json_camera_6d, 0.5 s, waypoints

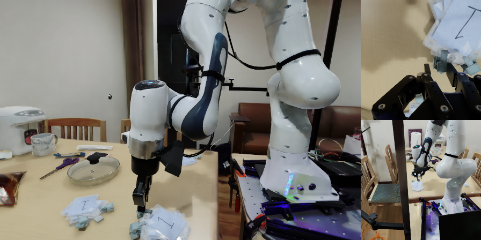R -108 239 529, -12 94 33, -6 32 -95, 33. Camera 417, 1 -97 -23
{"arm": {"position": [-0.108, 0.239, 0.529], "rotation": [0.991, 0.130, -0.022, -0.063, 0.320, -0.945], "gripper": 0.033}}

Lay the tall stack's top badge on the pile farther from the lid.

{"arm": {"position": [-0.111, 0.248, 0.522], "rotation": [0.990, 0.138, -0.022, -0.062, 0.288, -0.955], "gripper": 0.033}}
